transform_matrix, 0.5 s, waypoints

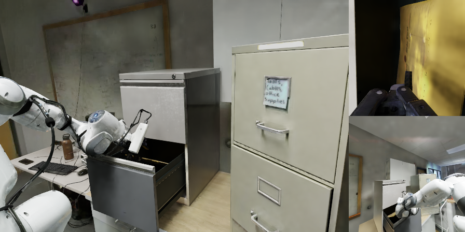R 626 170 294, 69 -4 -72, -72 -5 -69, 60. Camera -174 -560 735, 81 54 -23, 55 -83 -5
matrix: 0.005 -0.719 0.695 0.626 -0.998 -0.045 -0.040 0.170 0.060 -0.693 -0.718 0.294; gripper: 0.060

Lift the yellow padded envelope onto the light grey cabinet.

matrix: 0.004 -0.718 0.696 0.628 -0.998 -0.042 -0.038 0.170 0.056 -0.695 -0.717 0.294; gripper: 0.030
